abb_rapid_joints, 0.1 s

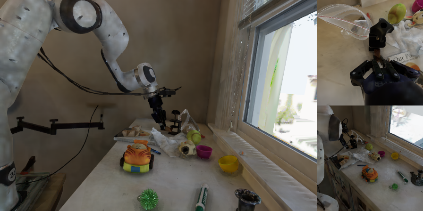R joints 14 23 24 -106 -43 126 -80, 586 313 27, 34 -28 -90, -61 -79 2, 20. Camera 329 -562 266, 24 96 -14, 97 -23 8
MoveAbsJ [14.2,23.4,23.5,-105.7,-43.4,126.4,-79.8], vmax, fine, tool0;
g_MoveTo 20.2;

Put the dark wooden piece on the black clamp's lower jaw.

MoveAbsJ [13.7,25.2,23.2,-103.6,-43.2,127.2,-81.2], vmax, fine, tool0;
g_MoveTo 0.4;
